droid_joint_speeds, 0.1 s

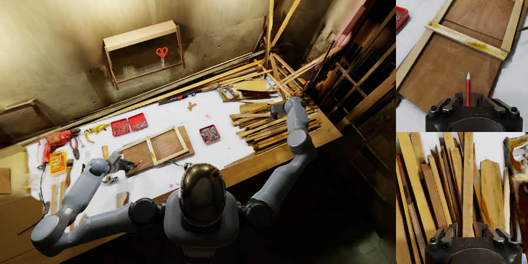R joints -143 -52 69 38 45 27 -43, 710 -417 74, 38 25 -89, 90 11 42, 37. L joints 147 -17 -93 -111 -46 27 36, 333 412 43, 37 -33 -87, -66 -75 0, 21. Camera -126 6 1345, 48 2 -88, 4 -100 0

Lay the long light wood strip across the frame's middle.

[-0.40, -0.26, 0.09, -0.58, 0.15, 0.16, -0.06, 0.65, -0.06, -0.33, -0.67, -0.13, 0.19, 0.41, 0.68, 0.79]
